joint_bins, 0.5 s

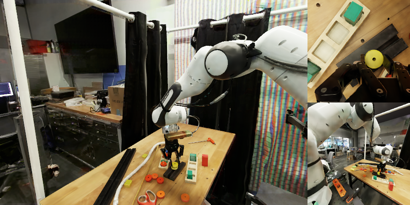R joints -4 47 -7 -96 13 124 6, 580 -83 42, -29 14 -95, 41 91 1, 36. Camera 108 480 561, 72 -65 -22, -68 -73 -5

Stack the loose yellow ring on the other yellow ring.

128 128 128 128 128 128 128 63
